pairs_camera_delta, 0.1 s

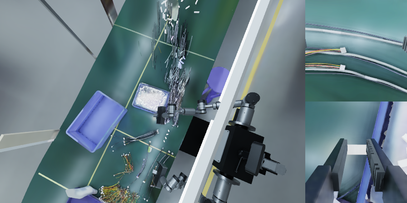R 20 136 1238, -41 10 91, 10 -98 15, 19. L 26 594 1131, -26 5 96, 37 -92 15, 92. Camera 1331, 0 -15 -99

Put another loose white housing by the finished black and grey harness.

R: position x=+9 y=+64 z=-12 rotation rx=+0.0 ry=-0.9 rz=-5.9 grip=-19
